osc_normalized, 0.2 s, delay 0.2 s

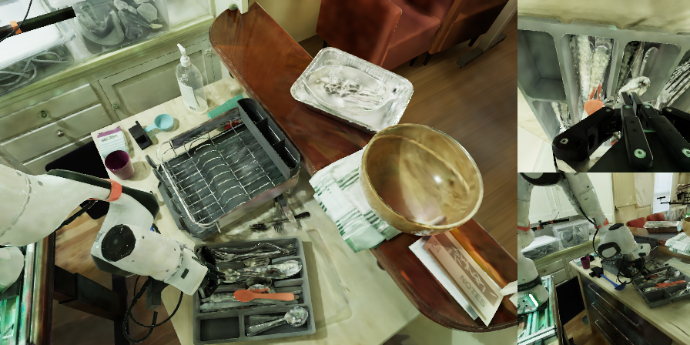R 592 -188 70, 44 -10 -89, 10 99 -6, 4. Camera 636 -406 960, 13 49 -86, 97 -25 1

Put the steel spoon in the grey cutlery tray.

[0.004, 0.003, 0.003, 0.000, 0.000, 0.000, 0.52]
